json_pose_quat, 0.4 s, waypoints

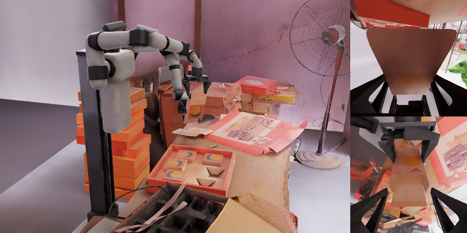R 391 96 282, 3 -11 -99, 80 60 -5, 89. L 372 113 181, 61 -79 -8, 79 61 -4, 80. Camera 906 -1661 824, -32 88 -34, 94 34 0
{"right": {"position": [0.391, 0.096, 0.282], "rotation": [0.036, 0.445, 0.894, -0.043], "gripper": 0.089}, "left": {"position": [0.372, 0.113, 0.181], "rotation": [0.603, 0.309, 0.666, -0.312], "gripper": 0.080}}

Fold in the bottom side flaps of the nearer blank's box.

{"right": {"position": [0.390, 0.094, 0.257], "rotation": [0.039, 0.444, 0.894, -0.042], "gripper": 0.090}, "left": {"gripper": 0.077}}
